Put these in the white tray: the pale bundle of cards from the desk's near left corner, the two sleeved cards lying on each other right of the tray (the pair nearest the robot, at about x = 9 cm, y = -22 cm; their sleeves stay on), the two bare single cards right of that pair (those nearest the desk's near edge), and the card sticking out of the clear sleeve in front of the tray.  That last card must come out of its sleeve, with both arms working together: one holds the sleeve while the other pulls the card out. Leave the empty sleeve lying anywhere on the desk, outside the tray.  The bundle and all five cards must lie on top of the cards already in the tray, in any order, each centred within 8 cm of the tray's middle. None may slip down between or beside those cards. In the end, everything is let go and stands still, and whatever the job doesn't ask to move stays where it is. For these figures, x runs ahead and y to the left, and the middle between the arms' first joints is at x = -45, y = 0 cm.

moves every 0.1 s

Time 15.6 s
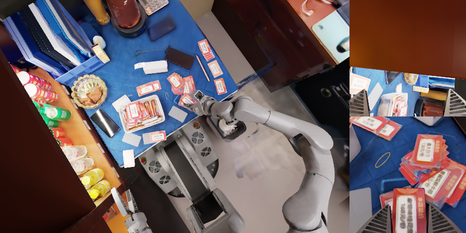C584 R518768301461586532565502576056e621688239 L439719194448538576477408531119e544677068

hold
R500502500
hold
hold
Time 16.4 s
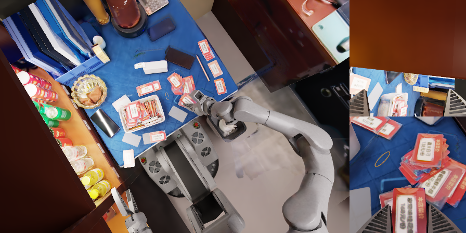C584 R518769301461586532565502576056e621688239 L439719194448538576477408531119e544677068

hold
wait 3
R500501500500500500495
R500500500500500500495
R501500500500500500495
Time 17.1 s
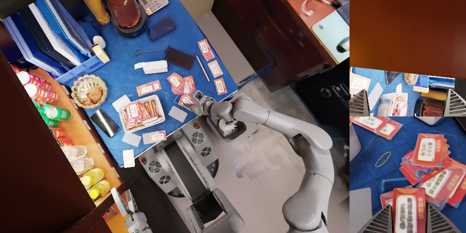C584 R518769301460586531565502576052e621688239 L439719194448538576477408531119e544677068

R501501500500500499495
R501500500500500499495
R501500500500500500495
R501500500500500500508
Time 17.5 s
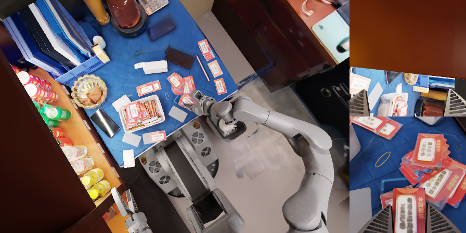C584 R518769301461586532565502576051e621688239 L439719194448538576477408531119e544677068

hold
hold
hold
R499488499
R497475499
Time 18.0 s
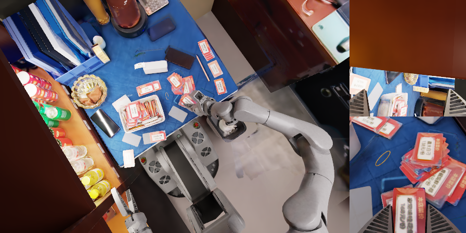C584 R518767300461587531566502575051e620688239 L439719194448538576477408531119e544677068

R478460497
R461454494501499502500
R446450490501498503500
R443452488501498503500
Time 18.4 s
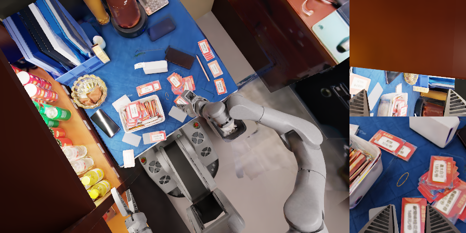C584 R507754298461587531565502576049e611688244 L439719194448538576477408531119e544677068

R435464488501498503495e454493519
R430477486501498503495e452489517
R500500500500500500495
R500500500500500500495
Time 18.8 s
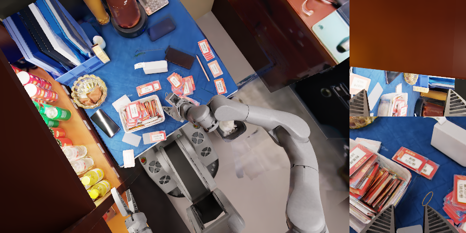C584 R491747293460586531564503577043e599685249 L439719194448538576477408531119e544677068

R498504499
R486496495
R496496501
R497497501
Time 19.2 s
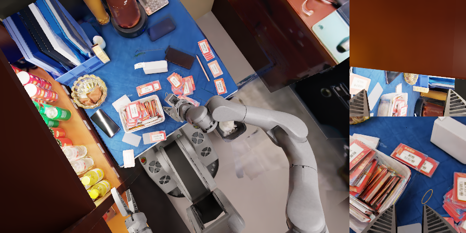C584 R490748292461587530564502577040e598686249 L439719194448538576477408531119e544677068

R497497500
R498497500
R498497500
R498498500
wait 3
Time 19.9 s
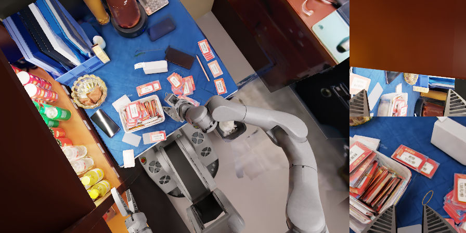C584 R490748292460587530564502577040e598685249 L439719194448538576477408531119e544677068

R504501501500491499526
R508503502501482497526
R516505506502479495515
R516506505501478495500e510474514
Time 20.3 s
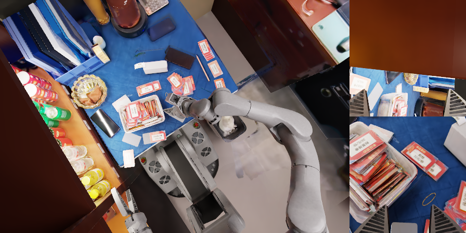C584 R491750292457588520543500590064e599681252 L439719194448538576477408531119e544677068

R515506504501478495500e513469515
R514499510502479496500
R513498510502478497500
R511501507502477497500
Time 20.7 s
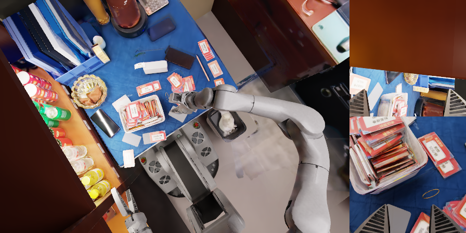C584 R497753293457590508512497599064e603671256 L439719194448538576477408531119e544677068

R512503507502472496527
R512503509502468495527
R512505510502464495515
R511508509502462495500
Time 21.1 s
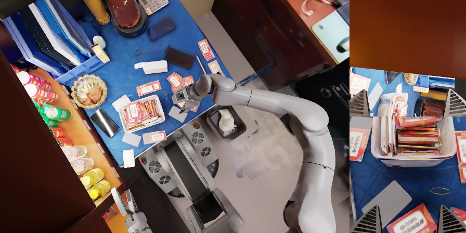C584 R503758294466593490464497593090e602664259 L439719194448538576477408531119e544677068

R509511507502464495500
R508512505502466496500
R506510503502474497500
R505509502501481497500
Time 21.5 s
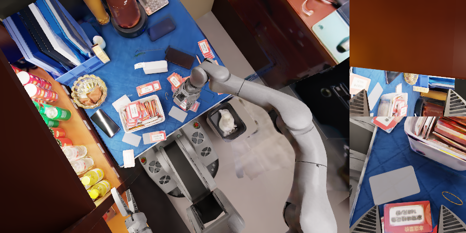C584 R506762295478595480429498570090e593664261 L439719194448538576477408531119e544677068

R503506501501491498500
R501503501
R501501501
R502501502
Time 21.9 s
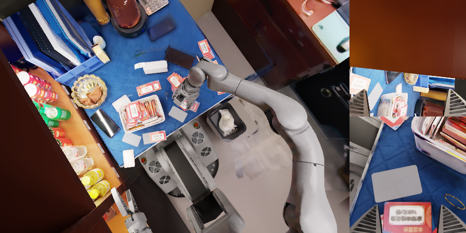C584 R506763294479596479425498566090e590664261 L439719194448538576477408531119e544677068

R502502502
R502502502
R502501501
hold
hold
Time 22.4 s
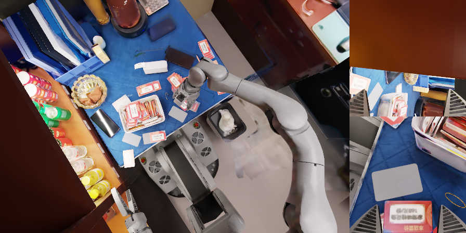C584 R507763295480596479425498567090e590664261 L439719194448538576477408531119e544677068

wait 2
R500502500
R499504499
R499505498
R500504497
R501505497e497494502
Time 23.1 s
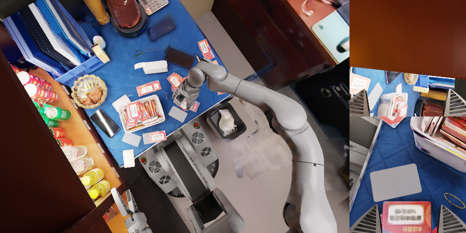C584 R506764295479596480425498567090e590664260 L439719194448538576477408531119e544677068

R501506497e496493502
R496499501500499501500
R496501500
R498503498
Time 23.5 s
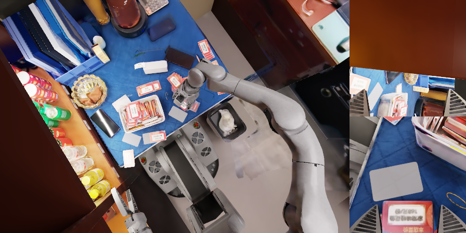C584 R507766295480596480425498566090e589663261 L439719194448538576477408531119e544677068

R499504496
R500506496e496495501
R500506496e495495502
R495500501
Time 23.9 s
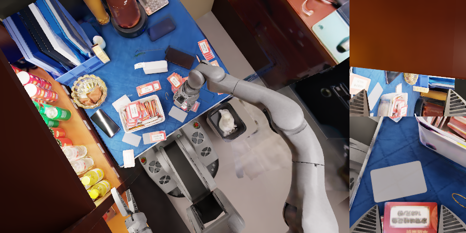C584 R507768294480596479425499566090e589662261 L439719194448538576477408531119e544677068

R496501499
R499504498499500499500
R500504497
R500504495
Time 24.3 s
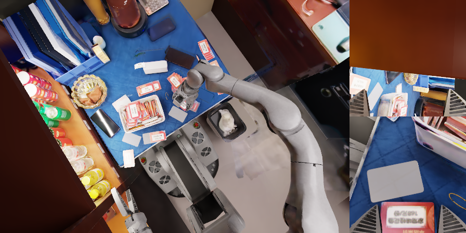C584 R507769295481596480425499566090e587662261 L439719194448538576477408531119e544677068

R500504496e499495501
R500503496e499495502
R495497501
R496499500
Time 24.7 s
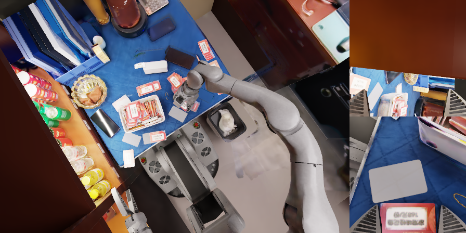C584 R507770294482596479425500566090e587661261 L439719194448538576477408531119e544677068

R497500499
R498501498
R498502497
R498502497
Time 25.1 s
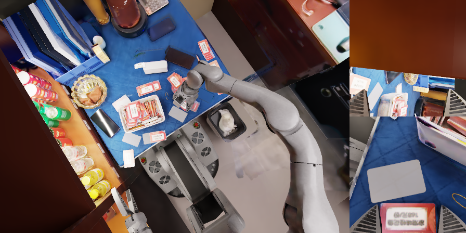C584 R507770294481596479425500566090e587661261 L439719194448538576477408531119e544677068

R499502497e499495501
R499501497e499495501
R500500500
R500500500
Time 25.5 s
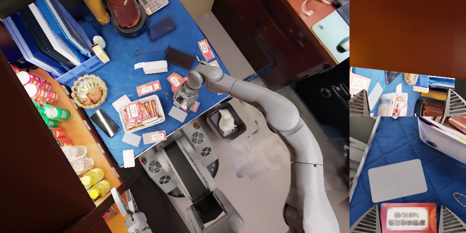C584 R507771294482596479425500566090e587661262 L439719194448538576477408531119e544677068

R500502499
R500502498
hold
R499501498500500500495
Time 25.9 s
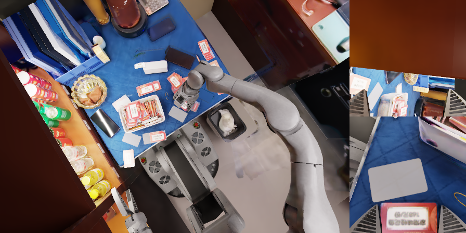C584 R508771294481596479425500566090e587661262 L439719194448538576477408531119e544677068

R499501498500500499495
R500501499500500500495
R500500499500500500495
R500500499500500500495
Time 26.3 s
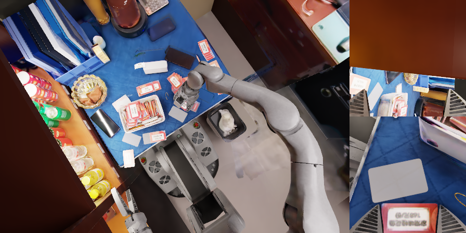C584 R508771294481596479425500566085e587661262 L439719194448538576477408531119e544677068

R499500499500500500495
R500500500500500500508
hold
hold
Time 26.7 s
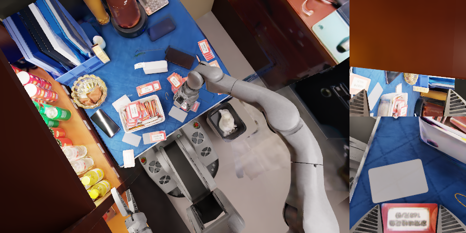C584 R507771294481596479425500566085e587661262 L439719194448538576477408531119e544677068

hold
R500499500
R500497500
R500496500
R500495501
R500495502
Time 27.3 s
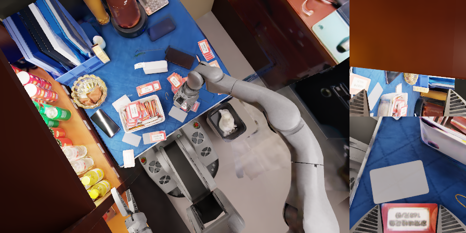C584 R508770293482596479425500566085e587660262 L439719194448538576477408531119e544677068

R499497502
R499498501
R499498501
R500498501
R500498501
hold
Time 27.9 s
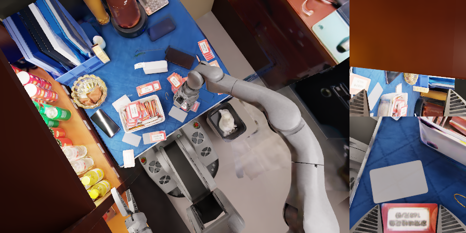C584 R507770294481596479425500566085e587660262 L439719194448538576477408531119e544677068

hold
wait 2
R499488500
R498475500499501500500
R488459499499507501500
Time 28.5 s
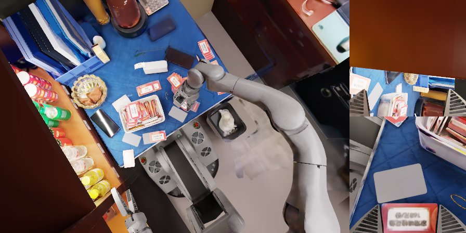C584 R507763293481596479427501568085e588657263 L439719194448538576477408531119e544677068

R479448498500513502500
R465450495500517502500
R455456494500518502500
R444475489500515502500
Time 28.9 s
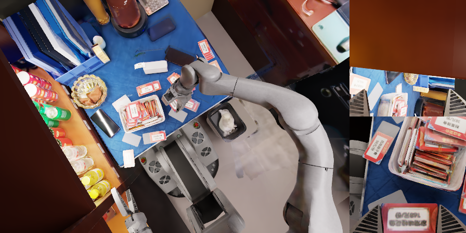C584 R492745291474595483444500583085e585649264 L439719194448538576477408531119e544677068

R438491487500514502500
R436501485499513501500
R437505483498513500500
R437504483499513501500
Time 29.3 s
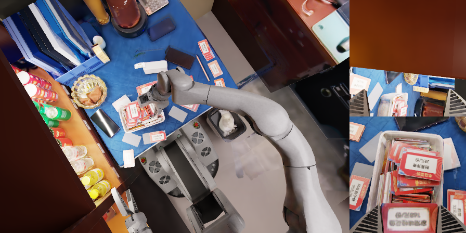C584 R469743288469594487460499592085e568650261 L439719194448538576477408531119e544677068

R440504482499512501500
R454511485499509500500
R466517487499506500500
R480522491
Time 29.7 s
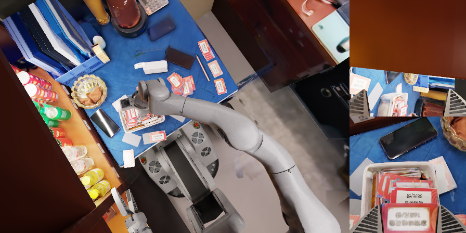C584 R449746283466594491474500596085e548655251 L439719194448538576477408531119e544677068

R489524494
R496517496
R500509497
R501504499
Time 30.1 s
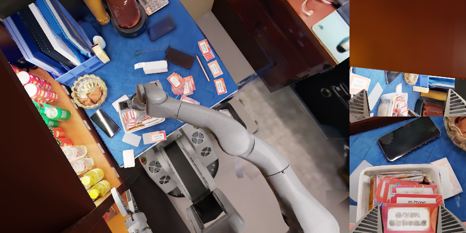C584 R447751282466594491474500597085e544658247 L439719194448538576477408531119e544677068

R501503500
R501503500
R501503500
R501502500
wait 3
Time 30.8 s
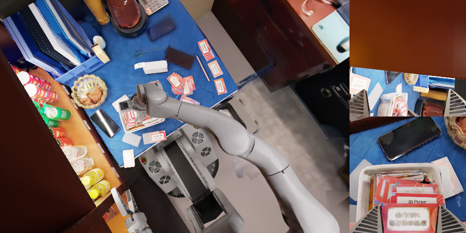C584 R447751282466594491474500596085e544659247 L439719194448538576477408531119e544677068

R500500500500500500514
R500500500500500500512
R500500500500500500507
hold
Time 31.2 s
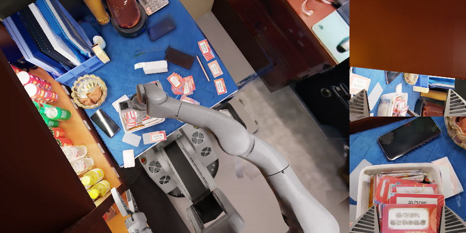C584 R447751282466594491474500596096e545658247 L439719194448538576477408531119e544677068

hold
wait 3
R505487501
R510474502
R520474507504487499495
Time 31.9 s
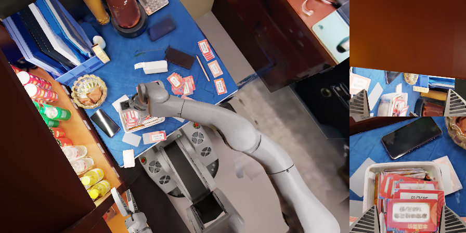C584 R451747282468594490470499595095e549655251 L439719194448538576477408531119e544677068

R530481510507473497495
R536489510509464496495
R537493511510460496495
R538496509510458496495
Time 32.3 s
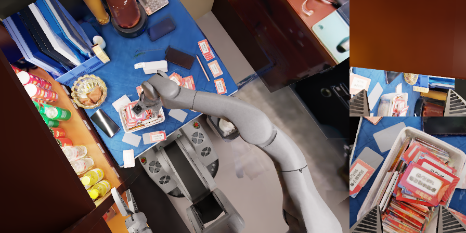C584 R466745285480597489426492567087e559649258 L439719194448538576477408531119e544677068

R538496509510458496495
R539496509510459496495
R539496509510459496495
R539497509510458496495
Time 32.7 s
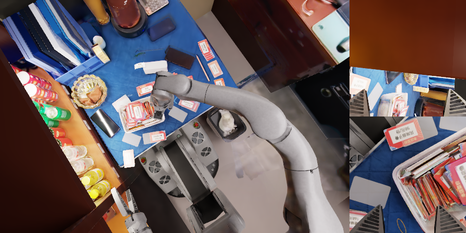C584 R483746288492600496401492511080e568644262 L439719194448538576477408531119e544677068

R538497509510458496495
R538501508510459497495e524478506
R538506508510459498495e529481506
R537514508509459503495
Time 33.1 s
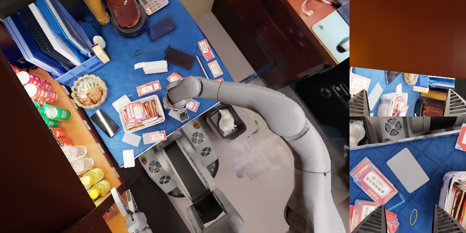C584 R500750292494599509412499452073e578639264 L439719194448538576477408531119e544677068

R535522506507462507495
R526516501503477505495
R523515501502479504495
R514510503502484503495
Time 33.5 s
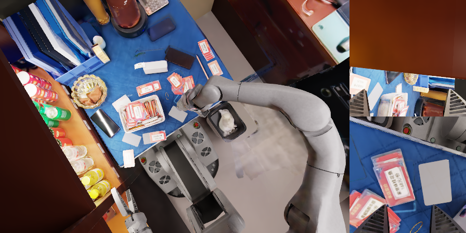C584 R510758294484598511437499422065e593640265 L439719194448538576477408531119e544677068

R521515501502482503500
R514513502503485503500
R517513498501488503500e524511495
R513512501502485504500e524511494
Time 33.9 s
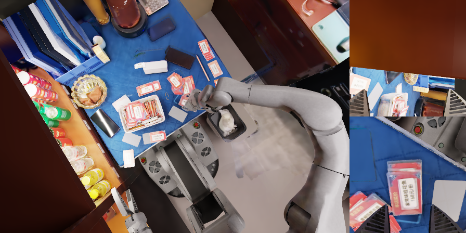C584 R517763296477597511457500410063e602642263 L439719194448538576477408531119e544677068

R512510499500491502500
R504503498
hold
R498499501
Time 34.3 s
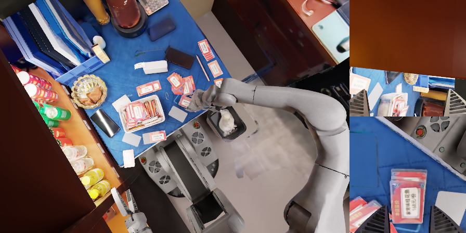C584 R519765295476597509462499408063e605644262 L439719194448538576477408531119e544677068

R498499501
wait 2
R498502502
R498504503501501500500
R498507503501502500500
R498509502
